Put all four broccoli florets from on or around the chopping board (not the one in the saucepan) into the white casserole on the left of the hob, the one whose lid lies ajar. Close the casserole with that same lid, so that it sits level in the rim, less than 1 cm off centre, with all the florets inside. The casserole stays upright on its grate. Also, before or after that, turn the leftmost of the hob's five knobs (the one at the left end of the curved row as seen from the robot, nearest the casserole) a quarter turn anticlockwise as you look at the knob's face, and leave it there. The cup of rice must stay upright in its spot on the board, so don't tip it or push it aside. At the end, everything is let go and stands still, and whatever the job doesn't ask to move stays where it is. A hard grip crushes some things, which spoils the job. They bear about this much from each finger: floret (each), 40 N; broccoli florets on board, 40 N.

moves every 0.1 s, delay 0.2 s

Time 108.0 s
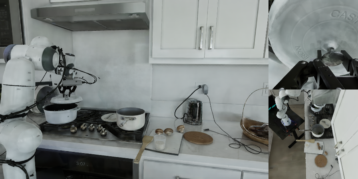C510 R366572580475592530420498439038e389497442

R493507485502495501490
R499508493503499501490
R501508498503500501490
R501500503503500501490
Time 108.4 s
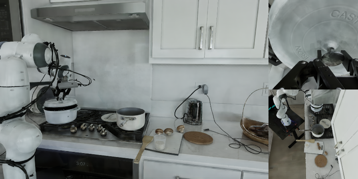C510 R360576570473592527428499431038e384495435

R500493505502500502490
R500489506
R499489507
R499489507
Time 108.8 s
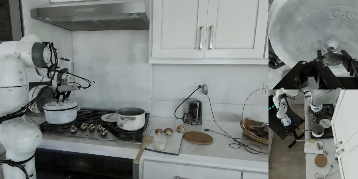C510 R360580569473592528428500431038e384495434

R499489507
R498489507
R498489507
R498491506
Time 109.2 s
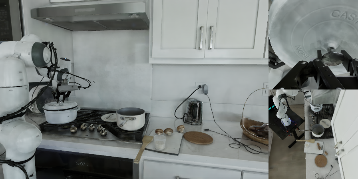C510 R360580569473592528428500431038e384495434

R498494504
R499498501
hold
R500503499
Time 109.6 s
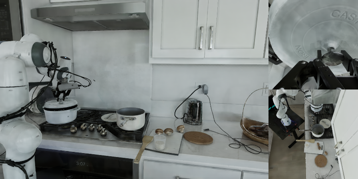C510 R360577571472591530428501431038e384495434

R500503499
R500502500
hold
hold
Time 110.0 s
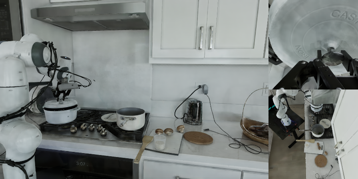C510 R360577570472591529428500431038e384495434

hold
hold
hold
hold
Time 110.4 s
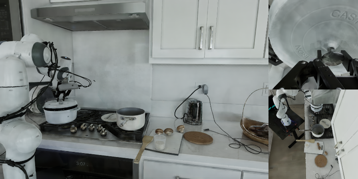C510 R360577570472591529428499431038e384495434

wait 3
R499503500
R499507501
R499509502
R499511503
R500511503
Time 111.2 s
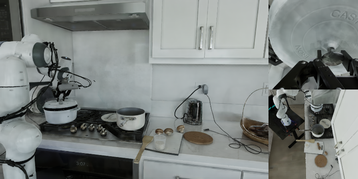C510 R360578570471591528428499431038e384495435

R500510504
R501508504
R501507503502501498490
R501507502502501498528
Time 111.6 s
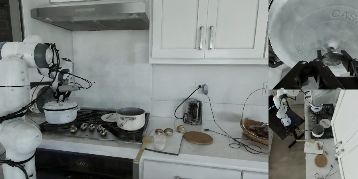C510 R359580571470592527428497431038e385495436

R501507502502501498528
R501507502502501498528
R502512498501501498520
R502521493499501498512
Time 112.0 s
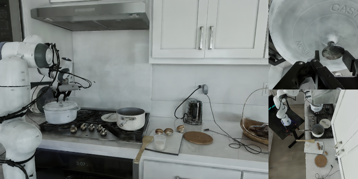C510 R359577573470591530428499431054e385495436

R502524492
R501520493
R501513495
R501506498
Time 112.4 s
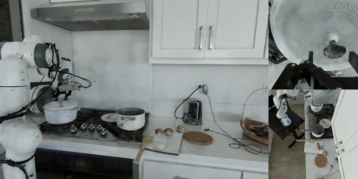C510 R359580572471591530428500431066e385495436

hold
R502499501
R501498501
R501498501
